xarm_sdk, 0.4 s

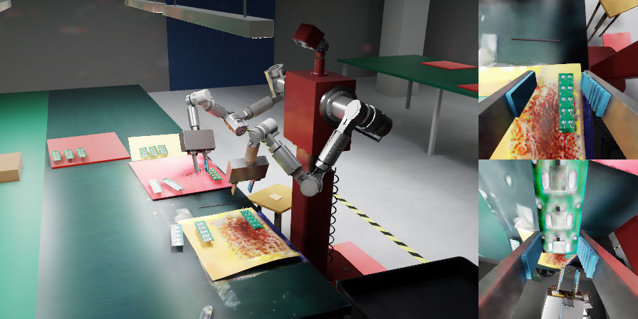R 463 -120 139, 0 49 -87, -96 -24 -13, 40. L 364 96 118, -1 -48 -88, -100 1 1, 57. Camera 952 1678 860, -32 -88 -34, -94 34 0
right.set_servo_cartesian([462.7, -120.1, 139.0, -171.4, 28.2, -72.2])
right.set_gripper_position(465)
left.set_servo_cartesian([363.8, 95.8, 118.2, 179.6, -28.9, -90.5])
left.set_gripper_position(658)

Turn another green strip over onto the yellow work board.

right.set_servo_cartesian([437.4, -65.3, 190.2, -168.2, 56.8, -75.8])
right.set_gripper_position(334)
left.set_servo_cartesian([385.1, 78.9, 163.7, 179.9, -58.6, -90.5])
left.set_gripper_position(660)
